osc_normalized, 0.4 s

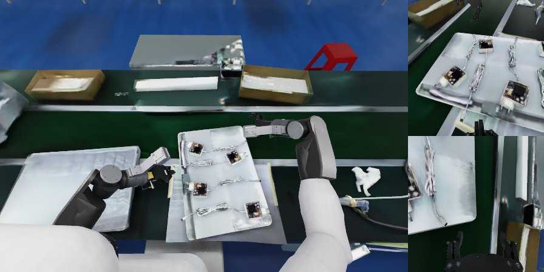R 573 -340 130, 56 39 -73, 77 7 63, 70. L 357 8 102, 36 -57 -73, -89 -46 -8, 0. Camera 111 -118 793, 52 0 -85, 0 -100 1

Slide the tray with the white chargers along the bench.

[0.055, -0.006, -0.027, -0.138, -0.036, 0.171, -1.00, -0.002, -0.006, 0.000, -0.002, 0.002, -0.002, 1.00]
